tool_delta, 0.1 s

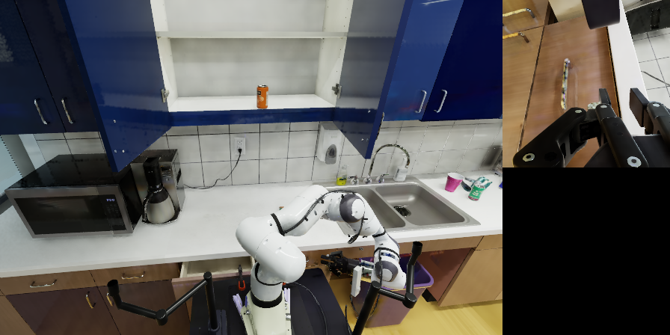R 365 969 820, -88 13 46, -3 -97 24, 26. Camera 1120, 0 47 88, 100 0 0

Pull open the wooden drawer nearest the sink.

R472441524496509494500
